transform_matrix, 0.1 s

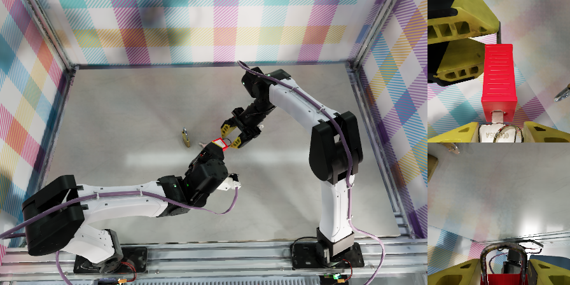R 316 -36 140, -27 60 -75, -77 -60 -21, 29. L 261 20 177, 90 -21 -37, -21 54 -82, 26. Camera -174 22 948, 51 -1 -86, -2 -100 0
right matrix: 0.574 -0.774 -0.268 0.316 -0.526 -0.599 0.604 -0.036 -0.628 -0.206 -0.751 0.140; gripper: 0.029
left matrix: -0.372 -0.210 0.904 0.261 -0.816 0.538 -0.211 0.020 -0.442 -0.817 -0.372 0.177; gripper: 0.026

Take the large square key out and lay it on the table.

right gripper: 0.000
left matrix: -0.371 -0.208 0.905 0.261 -0.816 0.537 -0.212 0.020 -0.442 -0.817 -0.369 0.177; gripper: 0.012
